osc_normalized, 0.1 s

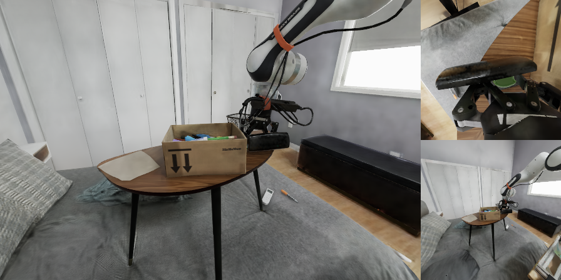R 608 71 18, 0 16 -99, 47 87 15, 66. Camera 121 552 261, 82 -48 -31, -52 -86 -3

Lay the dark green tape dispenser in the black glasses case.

[0.000, 0.000, 0.000, 0.000, 0.000, 0.000, -0.48]
